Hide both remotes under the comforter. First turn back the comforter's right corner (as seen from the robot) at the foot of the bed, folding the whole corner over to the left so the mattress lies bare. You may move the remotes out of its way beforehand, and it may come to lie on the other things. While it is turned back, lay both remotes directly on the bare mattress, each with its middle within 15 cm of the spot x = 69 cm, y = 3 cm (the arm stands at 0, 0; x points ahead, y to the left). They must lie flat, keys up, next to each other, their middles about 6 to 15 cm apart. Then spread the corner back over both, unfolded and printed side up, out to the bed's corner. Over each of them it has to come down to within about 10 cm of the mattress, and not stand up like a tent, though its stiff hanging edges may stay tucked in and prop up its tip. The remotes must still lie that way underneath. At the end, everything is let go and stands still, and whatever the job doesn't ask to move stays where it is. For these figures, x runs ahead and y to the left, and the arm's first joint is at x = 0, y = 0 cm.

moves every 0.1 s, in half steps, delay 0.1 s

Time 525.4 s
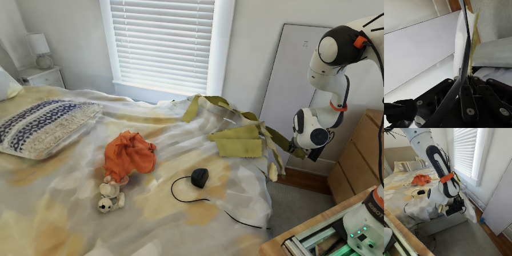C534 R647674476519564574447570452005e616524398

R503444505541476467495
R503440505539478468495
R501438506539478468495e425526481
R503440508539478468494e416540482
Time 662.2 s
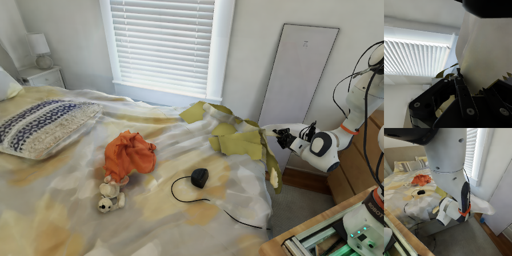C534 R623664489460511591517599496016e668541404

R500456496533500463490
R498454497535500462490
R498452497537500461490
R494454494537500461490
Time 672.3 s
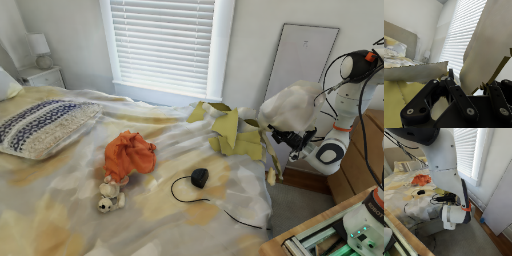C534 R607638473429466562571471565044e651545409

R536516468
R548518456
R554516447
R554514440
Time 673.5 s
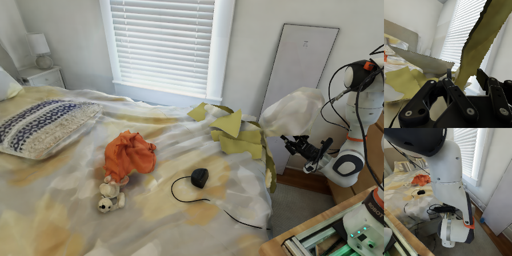C534 R622645460429468563571472565052e657550409

R566508499450496491509
R566502511443496488500
R561496518440496488508
R557494519439494486505
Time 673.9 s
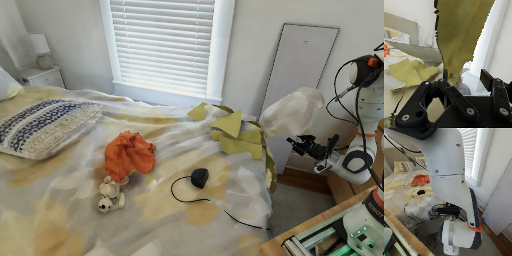C534 R631649462427484567569483570064e658544408

R548498524442490482509
R541504528447486479506
R533508534456482475511
R526512538465478475507
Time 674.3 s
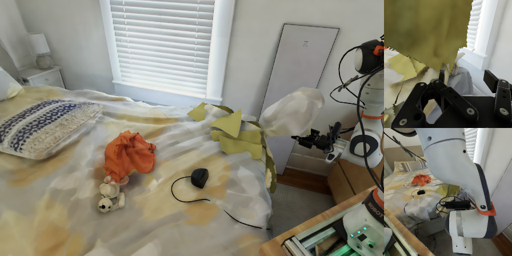C534 R638649470424507565565495576075e654533405

R522518536472478478505
R522518519478484483500
R522522512482488486507
R525522506484490486507
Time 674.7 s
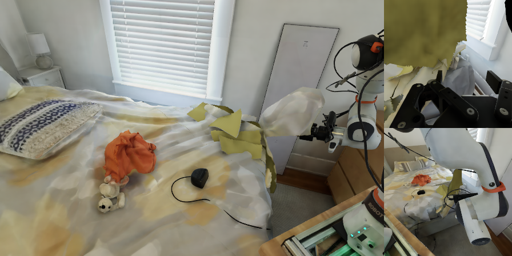C534 R638649477420520556556497583081e650529404

R525524506484490486506
R525522506484490486500
R524524504484490489500
R523524502484490489500
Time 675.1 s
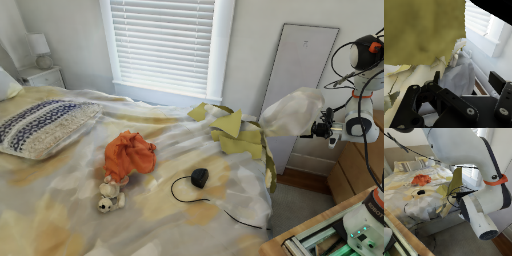C534 R639650481418526551553497585088e648529404

R524526501485492488500
R526528500485492488500
R526526496487494491500
R524524490489496493500
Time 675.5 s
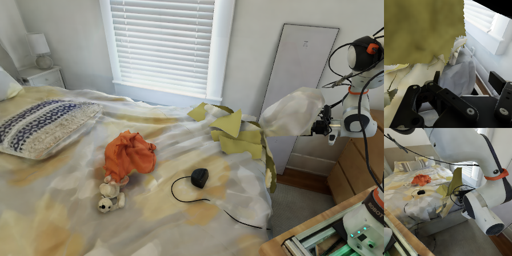C534 R639650484417530548549497587088e647530405

R524522485490498495500
R524522482490498495500
R524520482490498495500
R524520482490498495500
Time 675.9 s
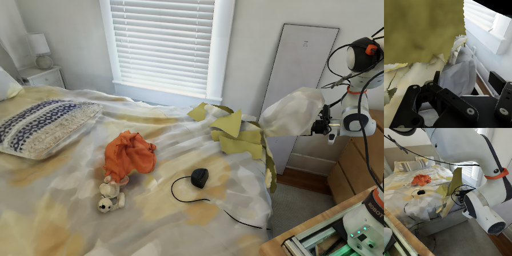C534 R639651484417531546548498588088e647531405

R522514486492500495500
R514510492
R507504496
hold
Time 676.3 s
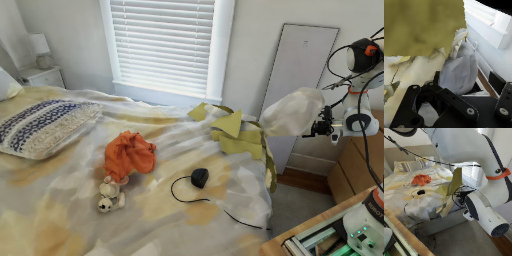C534 R642653482418535545548500588088e647531405

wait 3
R483510515
R469522529
R453532541500502500494
R445540551500504500494
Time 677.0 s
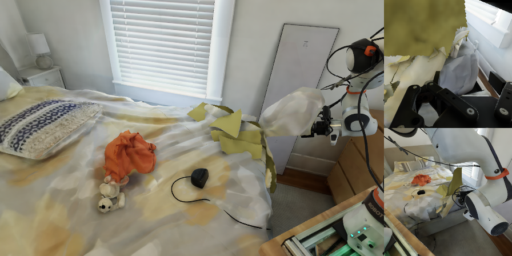C534 R640655483418536544547500588087e647532406

R443542557500506500493
R444544558500506500500
R447542559500506500495
R448542561502508499500
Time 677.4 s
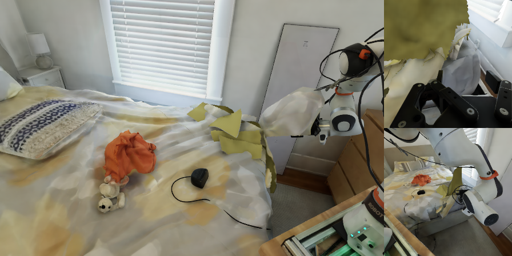C534 R632660489418537544547501588079e644536407

R453540557502508499494
R457536553502508499500
R465532546500506500500
R478522533
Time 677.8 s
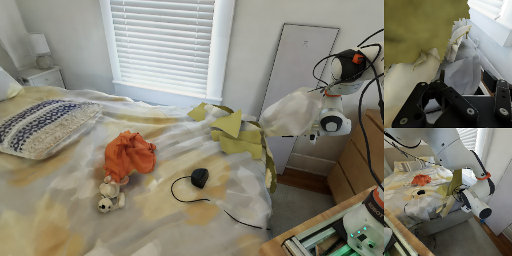C534 R624665496419538544548501588072e641541409

R483518529501506502500
R486516527501506502500
R485514526503506501500
R483514525503506501500
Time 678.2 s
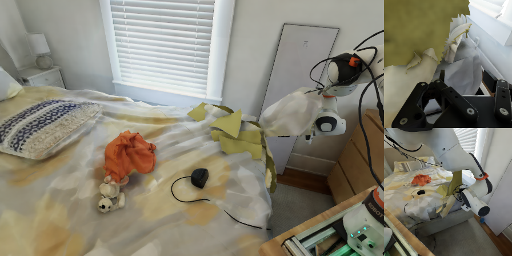C534 R622668499419539544548501588072e640544410

R483514525501506502500
R482514523501506502500
R483514522501506502500
R488512519501506502500
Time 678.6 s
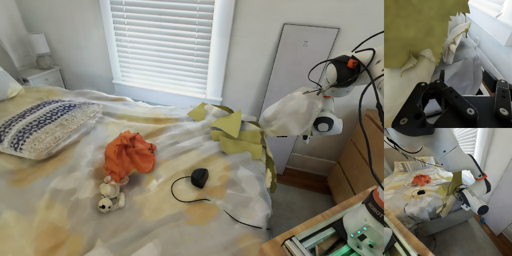C534 R620669501419539544548501588072e639546410

R492510517503506501500
R494506513503506501500
R496504512503506501500
R496504509501506502500
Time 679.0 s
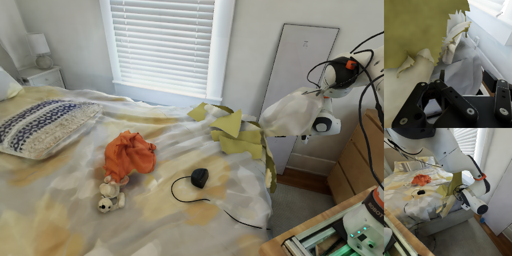C534 R619670502419539544549501587072e639547411

R496504509501506502500
R495504508
R496504505
hold
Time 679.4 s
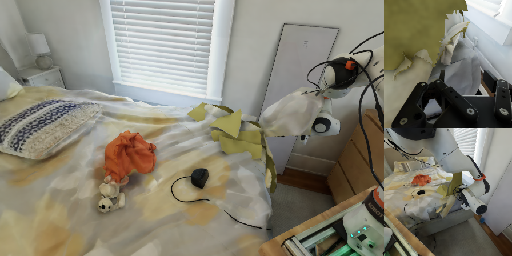C534 R618670503420538546551501586072e638547411

hold
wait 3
R492502505
R479508511503498501500
R468512517
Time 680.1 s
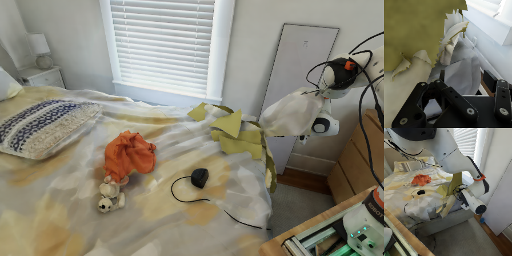C534 R618671503420538547551501586072e638548411

R461518520500496500500
R459522521
R459522521500496500500
R462520522
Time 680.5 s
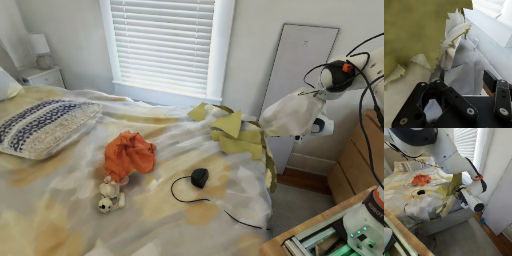C534 R612672506420538546550500587072e636551411

R465518520498496501500
R476514515
R482510504
R483508496
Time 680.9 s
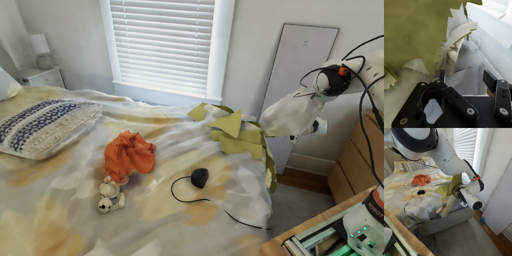C534 R607675508419537545548500588072e635554412

R485504491
R484504489
R485502488
R486502485
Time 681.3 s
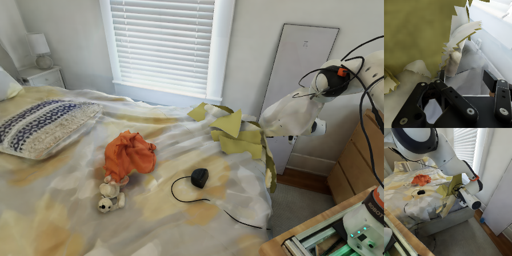C534 R605675508418537544548500588072e634555412

R484500482
R485500479
R486498481
R487498482
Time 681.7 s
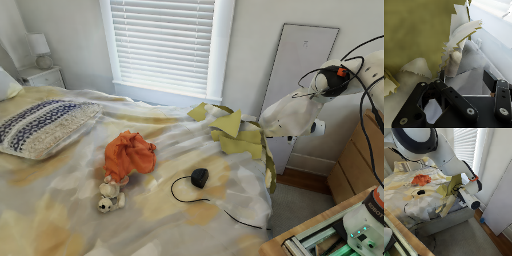C534 R604676508419537545548501588072e634555412

R489496483
R489496483
R489496483
R490496485
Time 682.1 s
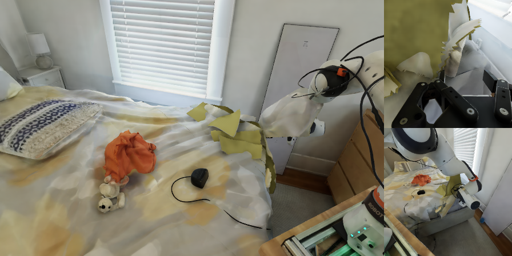C534 R604676507419537544548501588072e633554412

R494494487
R497494492
R500494496
R502496499
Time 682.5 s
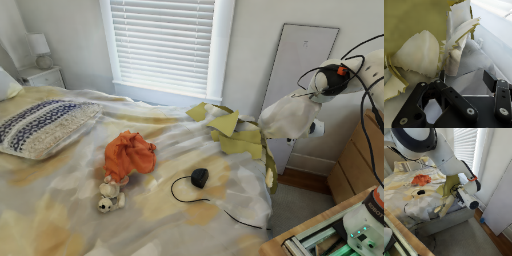C534 R603676506419538544548501588072e633553412

R503496501
R504498502
R504498502
R504500502
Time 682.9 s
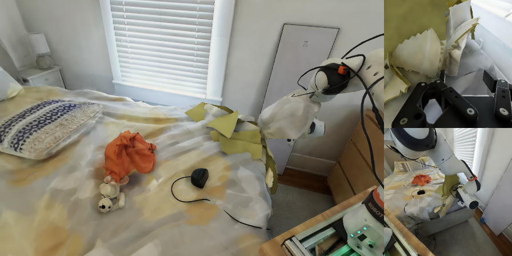C534 R602676505419538544548501588072e633553411

R504500502
R504500502
R504500502
R504500502
R504500502
R509498511500494500500
R517494520500488500500
R516494525500486500500
R511498529498486501500
R499506524497488502500
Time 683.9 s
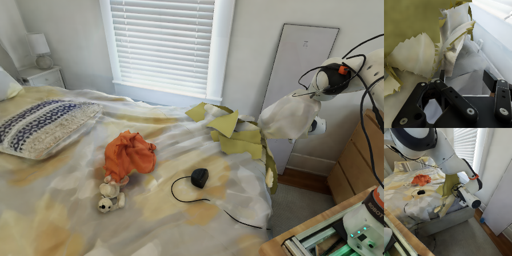C534 R605673508418538543546498589072e634553412

R487516520497490502500
R479520515495492503500
R476522515495494503500
R474520514495494503500
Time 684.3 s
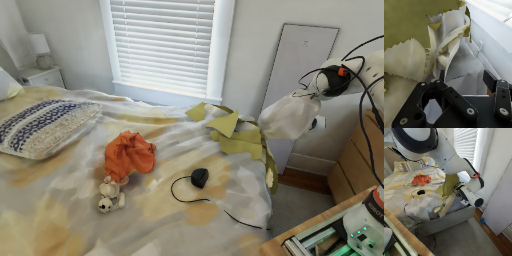C534 R605672511417538542544498590072e635554412

R473518517494494501500
R471518518494494501500
R469518519496494500500
R470518516496494500500
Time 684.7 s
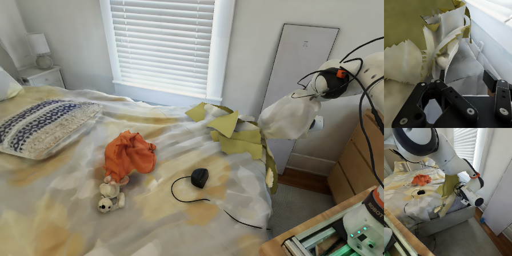C534 R603673512417537541544498590072e634556412

R468518517496496500500
R467518518496496500500
R468518517494496499500
R472518515494496499500
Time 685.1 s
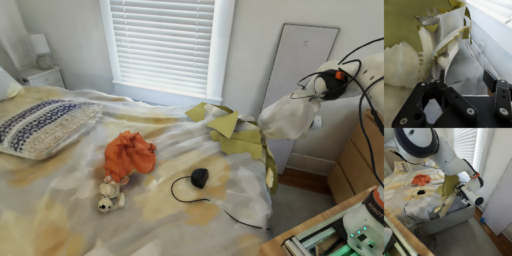C534 R602673514416537541543498590072e634558412

R474518511496496500500
R478518509494496501500
R479518508494498501500
R481516507496498500500
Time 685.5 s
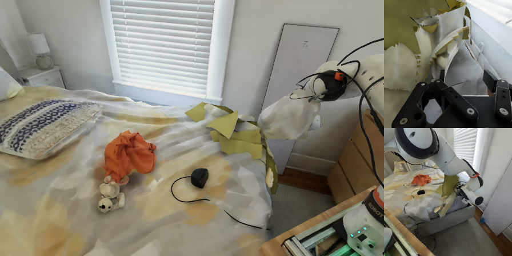C534 R601673515416537540543498590072e634559412

R483514506
R484512505
R488508503
R489504502
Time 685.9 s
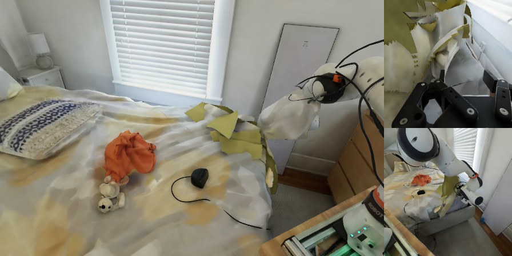C534 R600674515416537539542500591072e633561412

R494502501
hold
hold
hold
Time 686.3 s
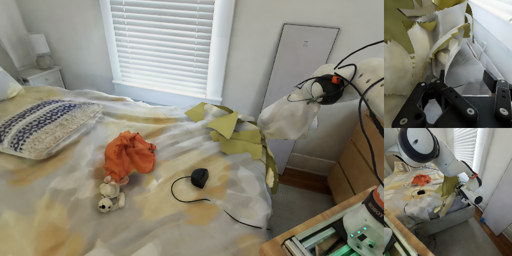C534 R598675516416538539542500591072e633562412

R503498498
R503498498
R503498498
R503498498
R503498498
R503498498
R503498498
R506496491
R509494485
R505494478
R500492474
R495488473
R489486471
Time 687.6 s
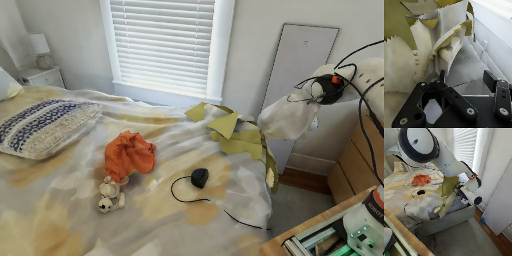C534 R598676514416538539542501591072e632561412

R489484474
R489484474
R492484479
R491486478
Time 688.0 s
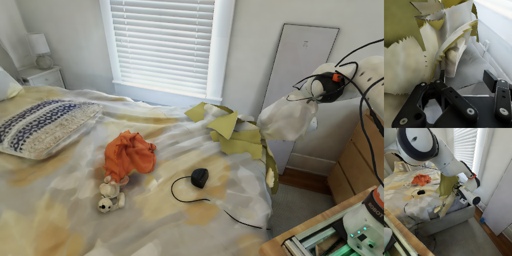C534 R596676512416538538542502591072e632560412

R489486479
R489488479
R493490481
R497490483
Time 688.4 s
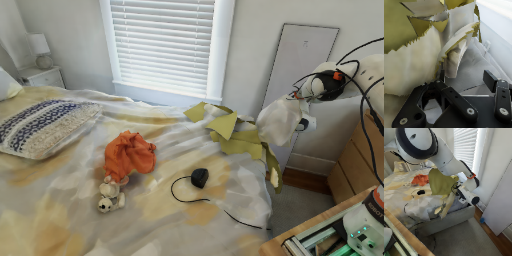C534 R595675510415538537541502591072e631558412

R499490487
R501490490
R501492490
R501492490
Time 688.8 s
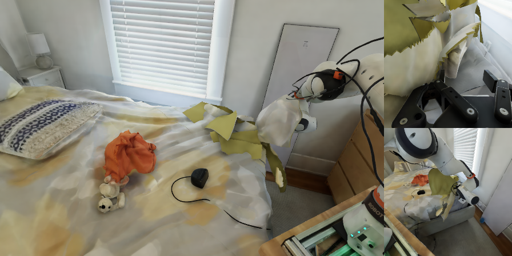C534 R594675510415538537541502591072e631557412

R502492492
R500494493
R501496497
hold
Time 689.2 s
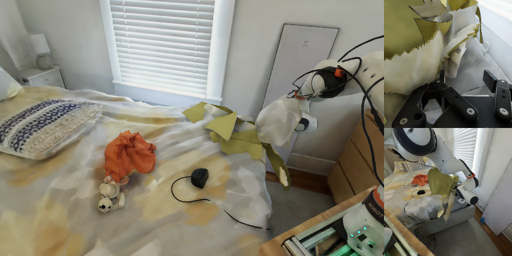C534 R594674508416538539542500591072e631555412

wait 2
R502500503
R500500504
R500500504
R500500504
R500500504
R500500504
R523492507500500500491
R543484508500500500491
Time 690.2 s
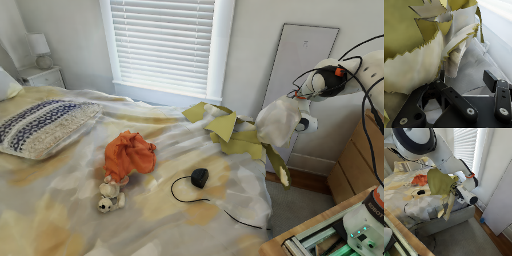C534 R594674508416538539542500591071e631555411

R563474510498500501487
R576466509498498501494
R570462506490496506487
R559462501482496509491
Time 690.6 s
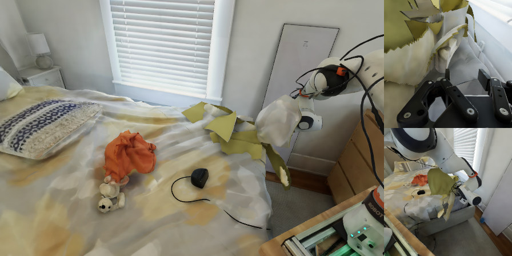C534 R602671511417538541544498590056e633553412

R539466499469496515480
R525472499457498518487
R514474500449498520477
R512478500447498521486
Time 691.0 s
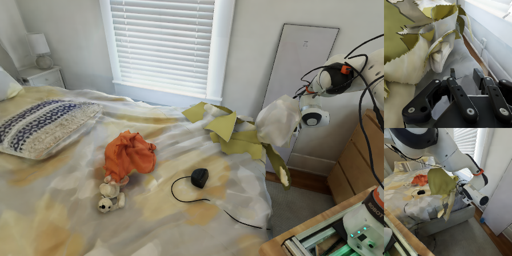C534 R609666512415538537545513588037e637552412

R510478501446498522477
R513482501444496521485
R512488500443496522477
R509494499443496522485
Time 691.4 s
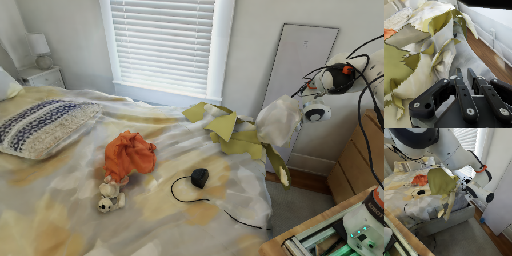C534 R609661513412537530544539581013e639552412

R504502495443498519491
R500508493441498515500
R495510489442496513500
R493510488441496511500
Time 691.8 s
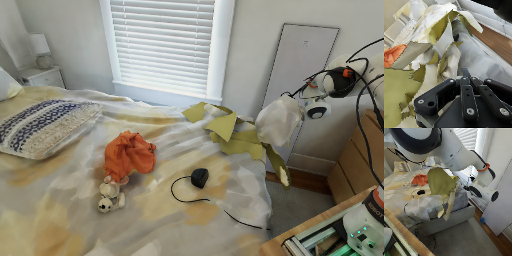C534 R609658513409535523541563566000e642556412

R490510487440496509500
R489512486439496508500
R490514485440498507500
R489514483440498507500
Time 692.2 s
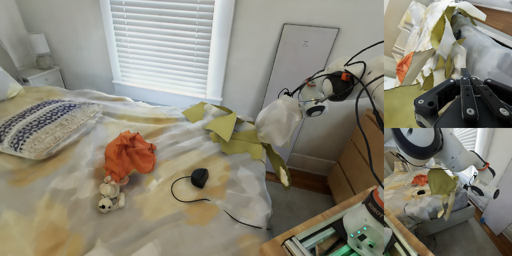C534 R607657513407534516538581545000e643559412

R497516483457496506500
R497514483457494506500
R496514482454496505500
R499514484460494504500
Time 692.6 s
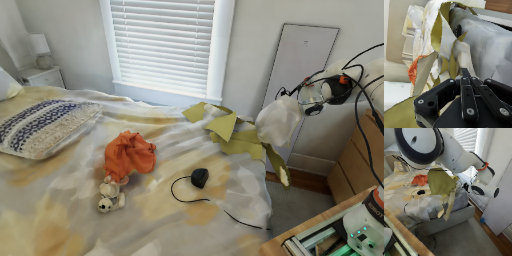C534 R604657512406533511535590525000e643562412

R497514483458494505500
R494512483454496505500
R497514483463494504500
R501514483475494501500
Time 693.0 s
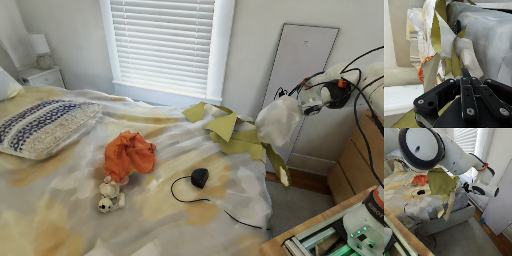C534 R602656512405532506532595507000e644566412

R505514485484492501500
R507514484490492499500
R508512486493492500500
R509512485493492500500
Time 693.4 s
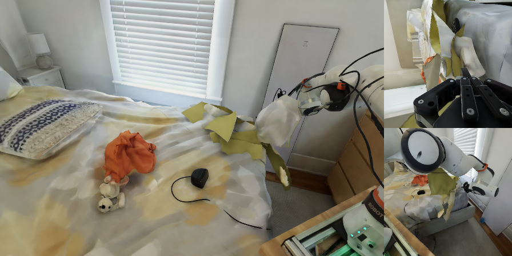C534 R602657511405531504531595501000e644568412

R507508489496494500500
R504504495
hold
R497496502
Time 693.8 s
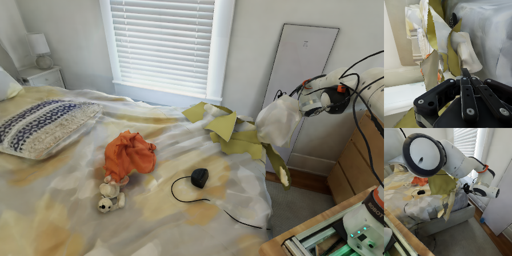C534 R603659510405531501531595499000e646571412

R495496503
R497498502
hold
hold
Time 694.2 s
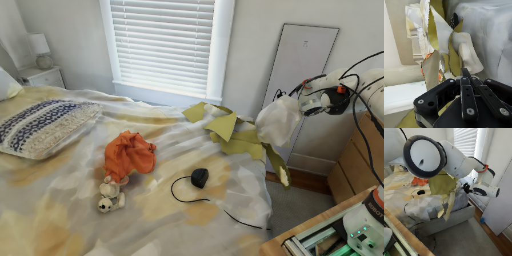C534 R603658510405531500531595500000e646572412

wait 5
R486504500500504500500
R473508498500506500500
R458514498500510500500
R450516499502514499500
R448512500502516499500
